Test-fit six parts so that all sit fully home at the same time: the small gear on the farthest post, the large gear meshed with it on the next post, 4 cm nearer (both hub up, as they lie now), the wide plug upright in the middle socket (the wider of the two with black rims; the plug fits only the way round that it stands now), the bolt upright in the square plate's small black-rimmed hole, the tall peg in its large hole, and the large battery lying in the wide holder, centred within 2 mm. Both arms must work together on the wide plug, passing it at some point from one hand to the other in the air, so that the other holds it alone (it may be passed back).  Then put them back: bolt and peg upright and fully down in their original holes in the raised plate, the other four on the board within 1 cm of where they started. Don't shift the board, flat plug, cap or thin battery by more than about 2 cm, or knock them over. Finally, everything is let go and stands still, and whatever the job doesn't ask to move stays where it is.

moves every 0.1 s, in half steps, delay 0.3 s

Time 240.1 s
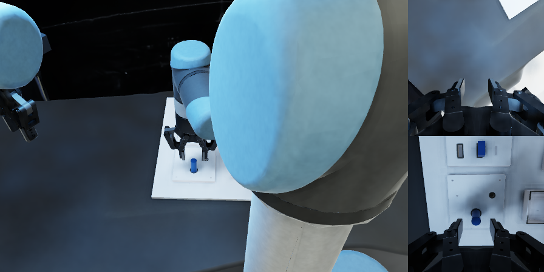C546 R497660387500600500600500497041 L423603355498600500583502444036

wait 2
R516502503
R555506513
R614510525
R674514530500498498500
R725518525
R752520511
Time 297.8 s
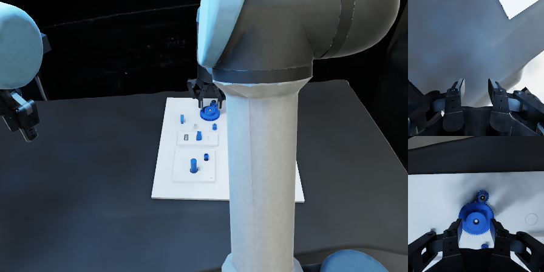C546 R508668443500600499600500495042 L423603355498600500583502444036

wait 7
R487498467
R464492394
R444486322500498500500
R440484302
R453486337
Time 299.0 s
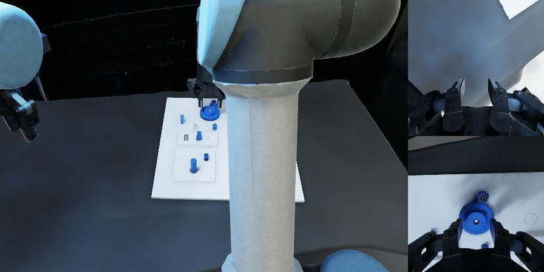C546 R508668441500600499600500495042 L423603355498600500583502444036

R468490391
R482492438
R489494469
R493494485
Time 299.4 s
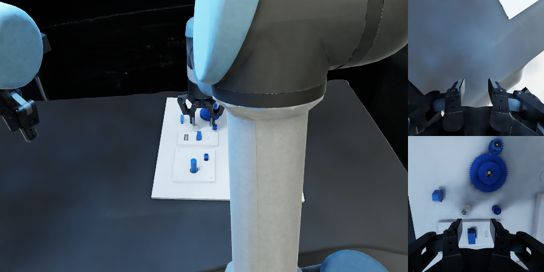C546 R501667420500600499600500495042 L423603355498600500583502444036

R497496494
R496496498
hold
hold
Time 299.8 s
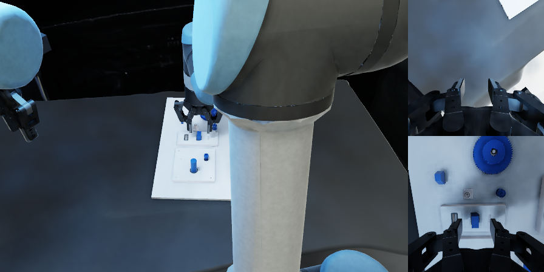C546 R500666416500600499600500496042 L423603355498600500583502444036

hold
hold
hold
R502510502
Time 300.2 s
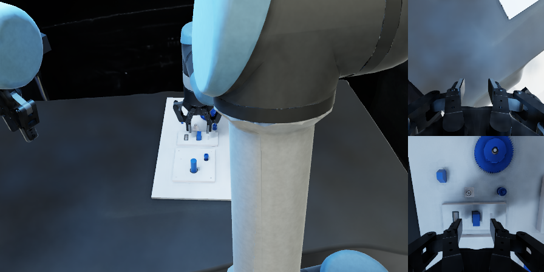C546 R500666416500600500600500496042 L423603355498600500583502444036

R502526502
R502536502
R502534500
R502528500
R502518498
R502514498
R502510496
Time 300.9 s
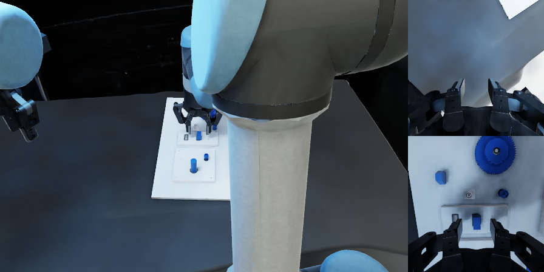C546 R500669417500600500600500496042 L423603355498600500583502444036

R502508496
R502508496
R502506498
R502504498
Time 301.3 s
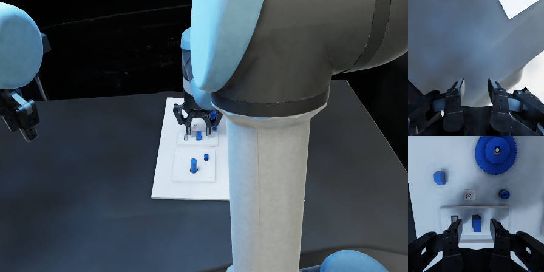C546 R500670417500600500600500496042 L423603355498600500583502444036

hold
hold
hold
hold
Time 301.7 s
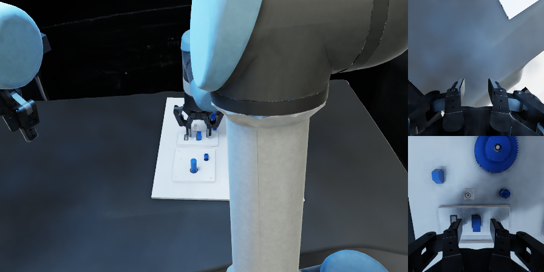C546 R500671416500600500600500496042 L423603355498600500583502444036

R500498502500500500460
R500498502500500500460
R500498502500500500460
hold
R500498502500500500466
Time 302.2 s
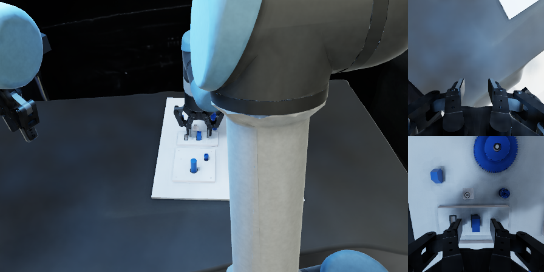C546 R500671416500600499600500496042 L423603355498600500583502444036

R500498502500500500481
R500498502500500500488
R500498500500500500488
R500500500500500500488
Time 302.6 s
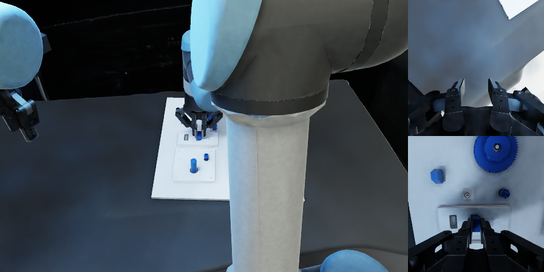C546 R500670416500600499600500496012 L423603355498600500583502444036

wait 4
R500498500
R500496500
R500494500
R500490502
R500488502
R500486502
R500486502
R500486502
R500486502
R500484502
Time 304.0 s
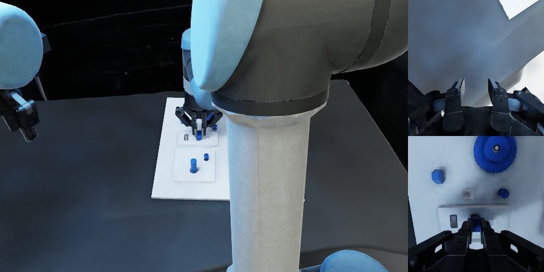C546 R500670416500600499600500496012 L423603355498600500583502444036

R500474500
R500466500
R500456500
R500452500
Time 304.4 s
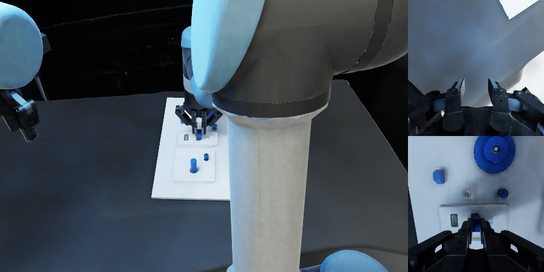C546 R500668416500600499600500496012 L423603355498600500583502444036

R500448500
R500446500
R500452502
R500462502
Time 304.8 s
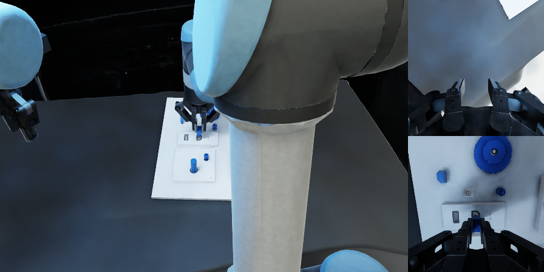C546 R500664416500600499600500496012 L423603355498600500583502444036

R500474502
R500484502
R500490500
R500492500
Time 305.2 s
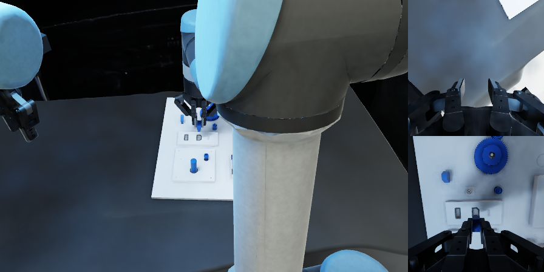C546 R500659416500600499600500496012 L423603355498600500583502444036

R500494500
hold
hold
hold
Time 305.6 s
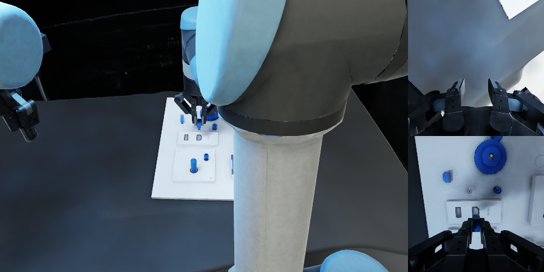C546 R500658416500600499600500496012 L423603355498600500583502444036

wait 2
R523506516
R587518556500498500490
R679534601500496500490
R775550634500494500490
R743546613500494500490
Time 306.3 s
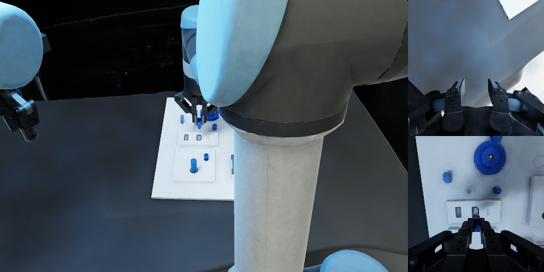C546 R501657417500600500600500496012 L423603355498600500583502444036

R685536580
R716542570500494500490
R737546562
R700540549
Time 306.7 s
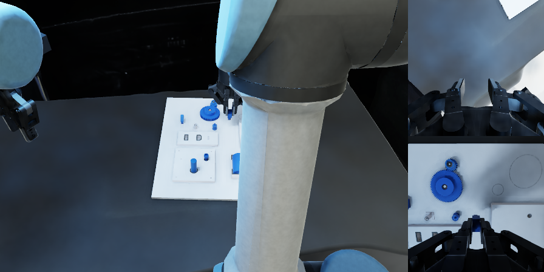C546 R529662432500600500600500498012 L423603355498600500583502444036

R680536535
R619526519
R573518511
R540514506
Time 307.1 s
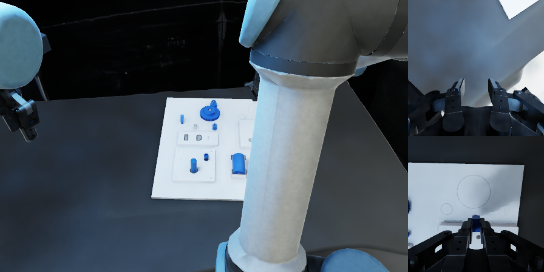C546 R553666439500600500600500500012 L423603355498600500583502444036

R520510502
R508508501
R504508500
R500508500
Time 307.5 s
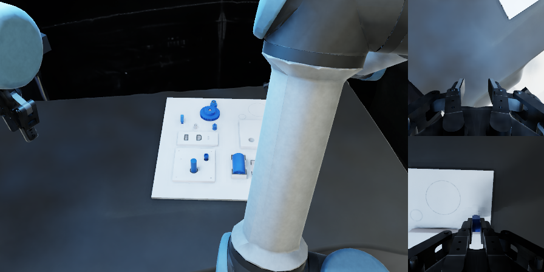C546 R562667440500600500600500500012 L423603355498600500583502444036

R500506500
hold
hold
hold
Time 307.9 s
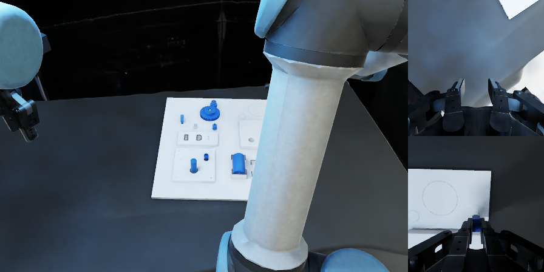C546 R563668440500600500600500500012 L423603355498600500583502444036

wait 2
R498502500
R498508500
R498508500
R498510500
R498512498
R496512498
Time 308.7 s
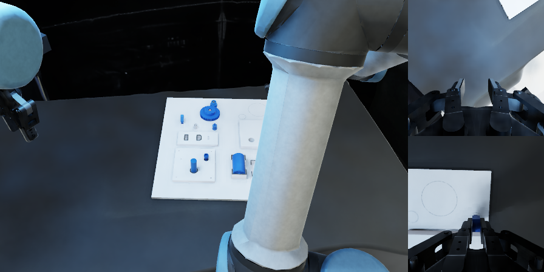C546 R563669440500600500600500500012 L423603355498600500583502444036

R496512498
R496510496
R496508496
R496504496500498500530
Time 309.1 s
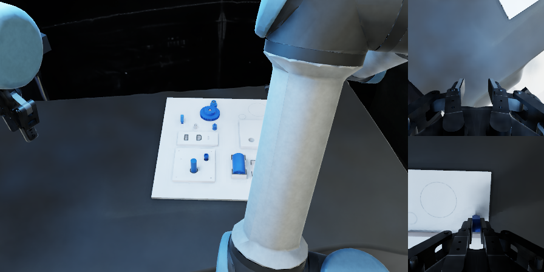C546 R563669441500600500600500500012 L423603355498600500583502444036

R498502496500498500530
R498502496500498500530
R498502496500498500530
R498488498500500500527
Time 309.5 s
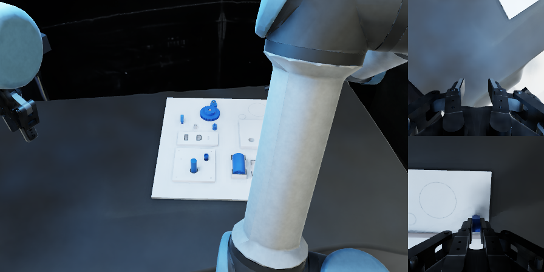C546 R563670441500600500600500500012 L423603355498600500583502444036

R498476498500500500512
R498472498
R498474500
R500478502
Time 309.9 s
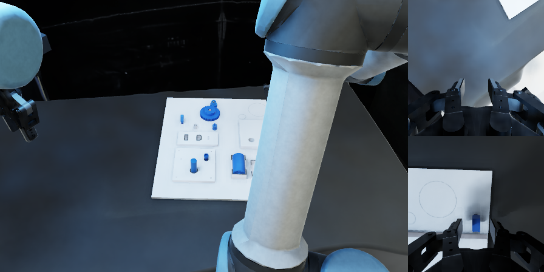C546 R563670440500600500600500501042 L423603355498600500583502444036

R500484502
R500488502
R500490502
R500490502
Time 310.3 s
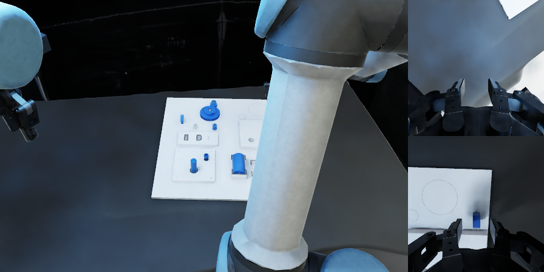C546 R563668440500600500600500501042 L423603355498600500583502444036

R500492502
R500494502
R500496502
hold
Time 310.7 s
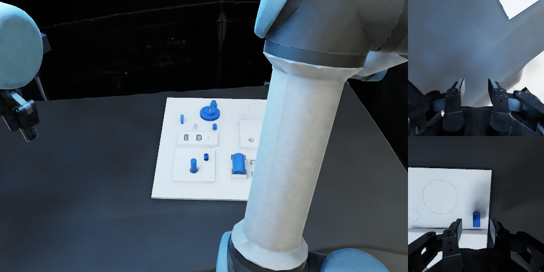C546 R563667440500600500600500501042 L423603355498600500583502444036

hold
hold
hold
R477502506
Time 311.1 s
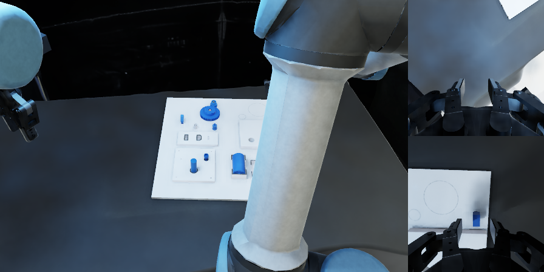C546 R562666440500600500600500500042 L423603355498600500583502444036

R418504516
R335504529500504500500
R252508529
R283508522
R250510511498504500500
R251512497498504500500
R280512490
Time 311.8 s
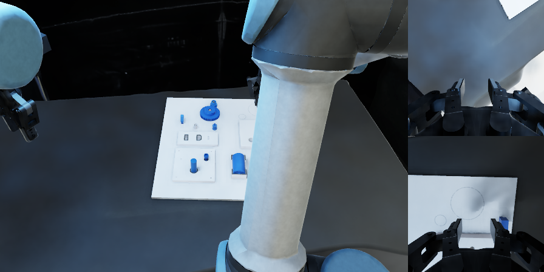C546 R542666444500600501600500499042 L423603355498600500583502444036

R339512487
R399510489
R446510493
R474508496
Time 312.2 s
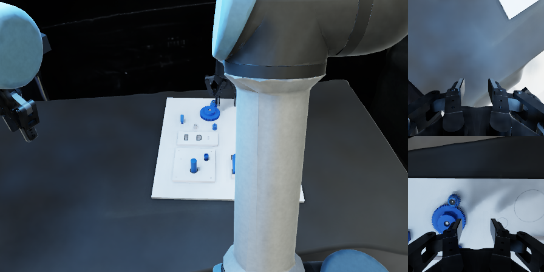C546 R515666444500600501600500498042 L423603355498600500583502444036

R488508497
R496508498
R498508498
R500506498
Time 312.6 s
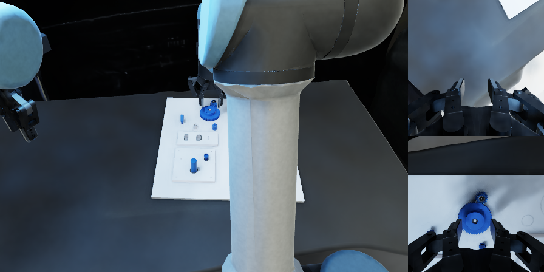C546 R508666443500600501600500498042 L423603355498600500583502444036

R502504498
hold
hold
hold
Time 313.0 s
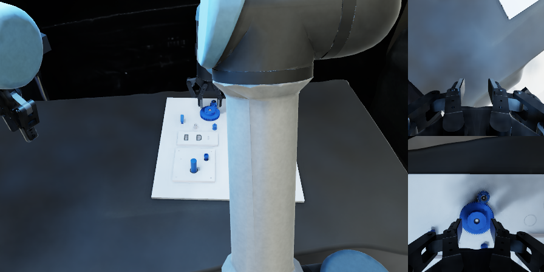C546 R508667443500600500600500498042 L423603355498600500583502444036

R502508500
R502524500
R502532500
R502528500
R502520500
R502512500
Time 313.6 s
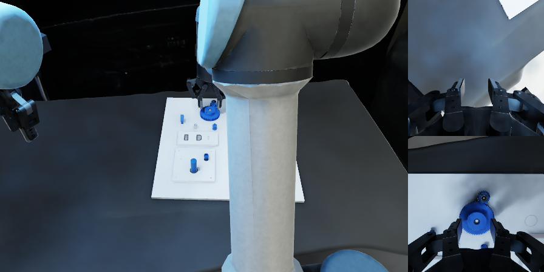C546 R508669443500600500600500498042 L423603355498600500583502444036

R502506500
hold
hold
hold
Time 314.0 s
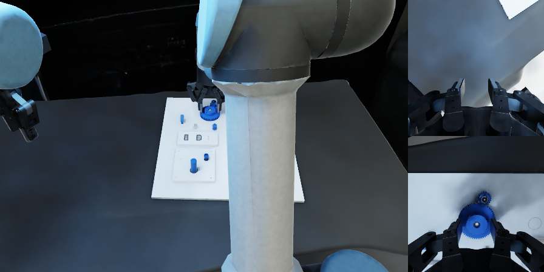C546 R508671443500600500600500498042 L423603355498600500583502444036

hold
hold
R500498500500502500460
R500498500500502500460
R500498500500502500460
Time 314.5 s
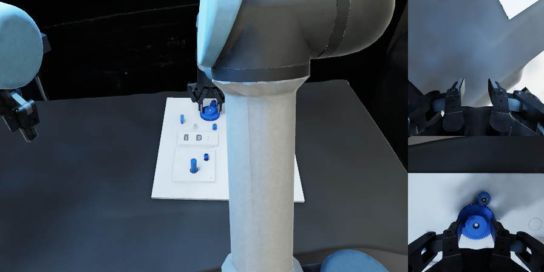C546 R508672443500600500600500498042 L423603355498600500583502444036

hold
R500498500500500500466
R500498500500500500469
R500498500500500500469
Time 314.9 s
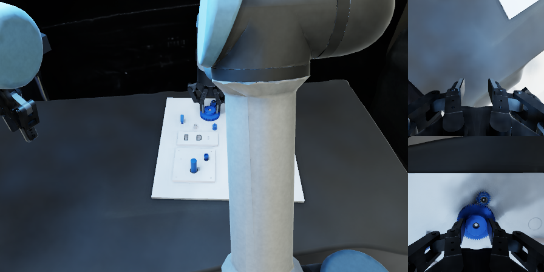C546 R508672443500600500600500497031 L423603355498600500583502444036

R500498500500500500469
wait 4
R500496502
R500494502
R500482502
R500470502
R500460502
R500464504
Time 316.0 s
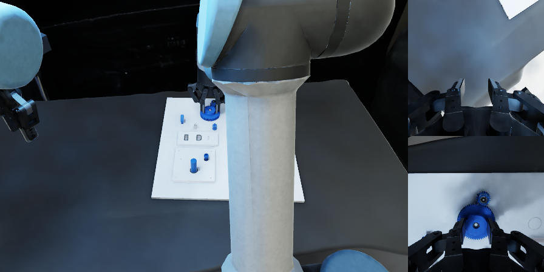C546 R508672443500600500600500497031 L423603355498600500583502444036

R500460502
R500456502
R500458502
R500466502
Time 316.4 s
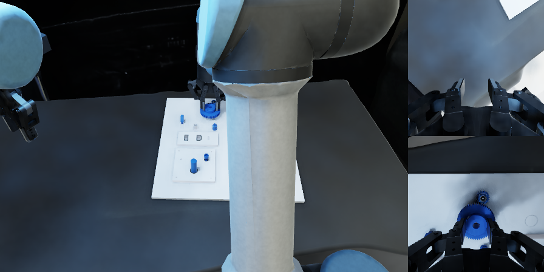C546 R508668443500600499600500497031 L423603355498600500583502444036

R500476502
R500484504
R500490504
R500492504
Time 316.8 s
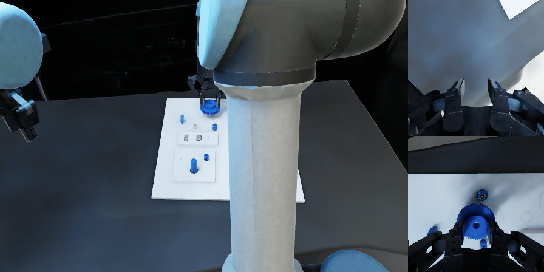C546 R508664443500600499600500497031 L423603355498600500583502444036

R498494504
R498494504
R500496504
R500498502
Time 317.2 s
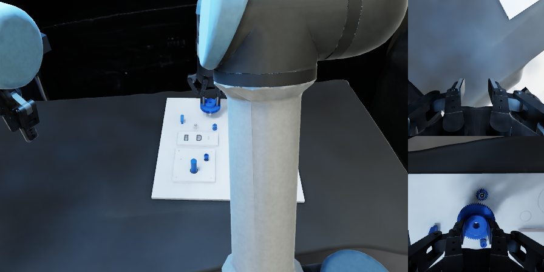C546 R508663443500600499600500497031 L423603355498600500583502444036

hold
hold
hold
hold
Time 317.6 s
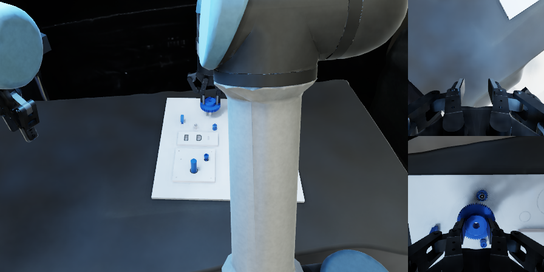C546 R508662443500600500600500497031 L423603355498600500583502444036

R547510512
R650528532
R753548544
R734546536
R729548525
R658536511
R600528501
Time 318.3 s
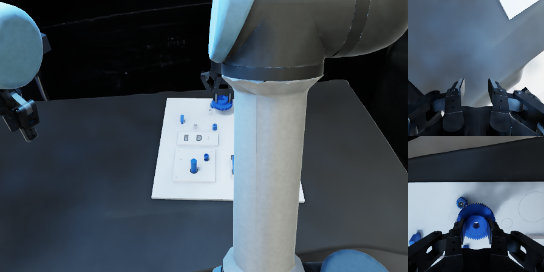C546 R522664447500600501600500497031 L423603355498600500583502444036

R555520497
R526516496
R513514495
R505512494
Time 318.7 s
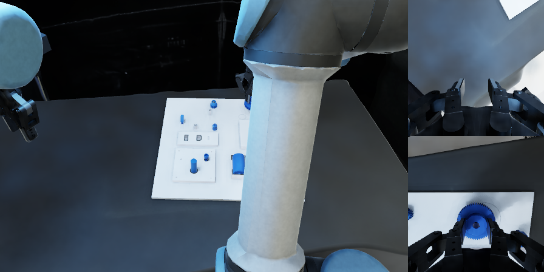C546 R545668450500600501600500497031 L423603355498600500583502444036

R503510494
R500508496
R498504498
hold
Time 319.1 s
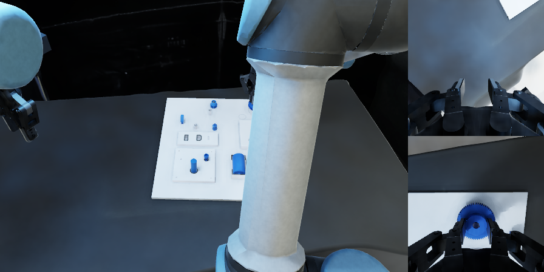C546 R546669449500600501600500497031 L423603355498600500583502444036

hold
hold
hold
R498502500
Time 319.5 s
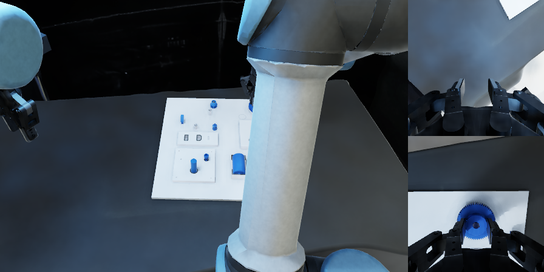C546 R547670449500600500600500497031 L423603355498600500583502444036

R498506500
R498508500
R498510500
R498512500
R498510500
R498508500
R498506500
R498504500
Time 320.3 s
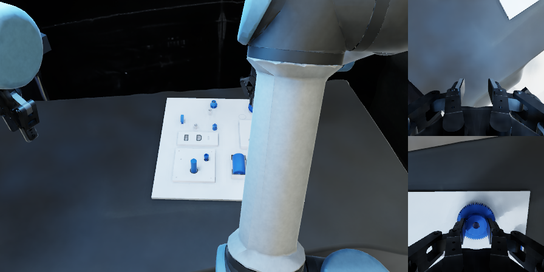C546 R547671449500600500600500497031 L423603355498600500583502444036

R498502500502500500514
R498500500502500500511
R498498500500500500511
R500498500500500500511
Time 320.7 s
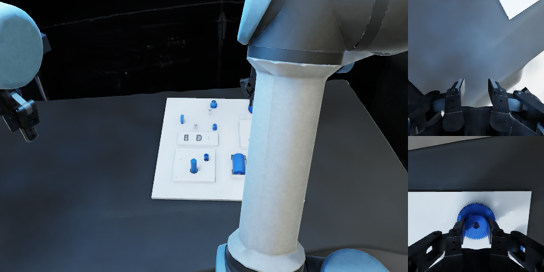C546 R546672449500600500600500497031 L423603355498600500583502444036

R500486500500500500511
R500474500
R500472500
R500474502
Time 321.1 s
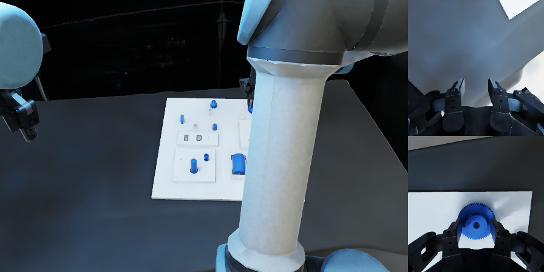C546 R546672449500600500600500497042 L423603355498600500583502444036

R500478504
R502482504
R502486504
R502488504
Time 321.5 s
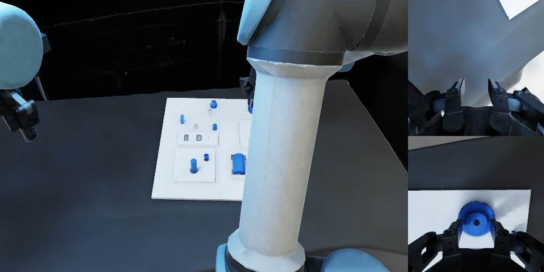C546 R546670448500600500600500497042 L423603355498600500583502444036

R502492504
R502496502
hold
hold
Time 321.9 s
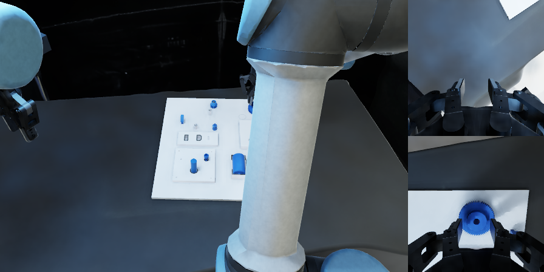C546 R546668449500600500600500497042 L423603355498600500583502444036

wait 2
R459500508
R363498523
R268496529
R285498524
R288500514
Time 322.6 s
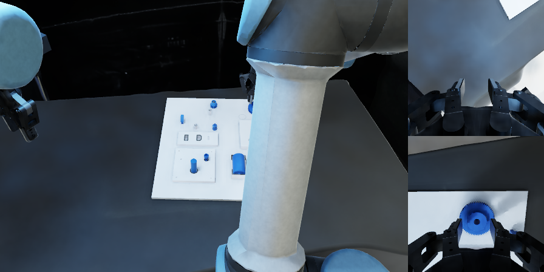C546 R544668450500600501600500497042 L423603355498600500583502444036

R353504504
R404506499
R446508497
R472508497
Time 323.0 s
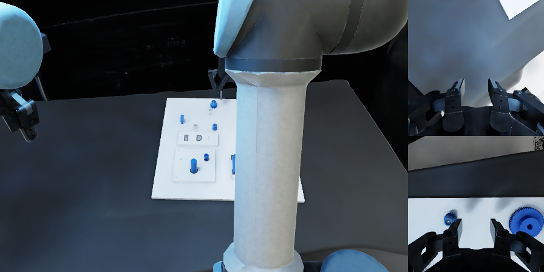C546 R518666453500600501600500497042 L423603355498600500583502444036

R486508497
R494508497
R500506498
R502504498
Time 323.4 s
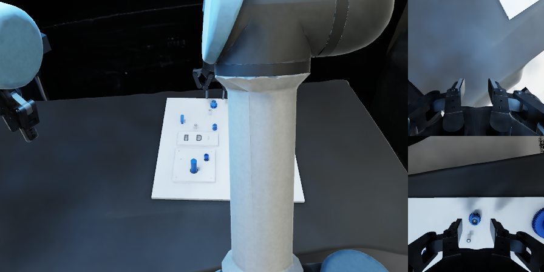C546 R511667453500600501600500497042 L423603355498600500583502444036

R504502500
R504500500
R504498500
R504498500
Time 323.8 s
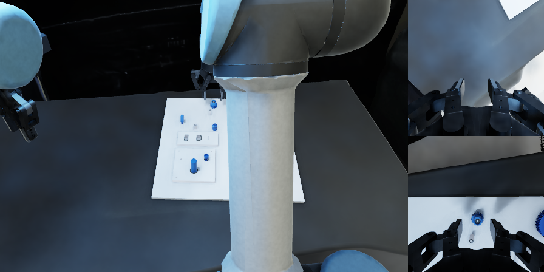C546 R511667453500600500600500497042 L423603355498600500583502444036

R504498500
hold
hold
hold
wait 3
